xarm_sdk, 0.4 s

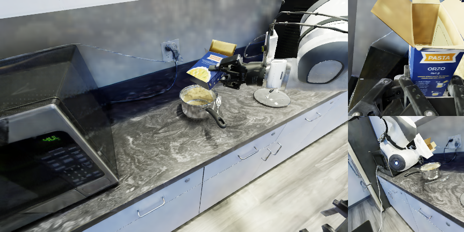R 698 135 234, 84 52 -14, 8 -39 -92, 46. Camera 326 465 474, 68 -29 -67, -46 -88 -9
arm.set_servo_cartesian([698.3, 135.1, 234.5, -99.0, -21.7, -54.9])
arm.set_gripper_position(451)

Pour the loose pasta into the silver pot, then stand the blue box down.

arm.set_servo_cartesian([732.3, 169.9, 234.7, -92.9, -11.0, -57.8])
arm.set_gripper_position(61)
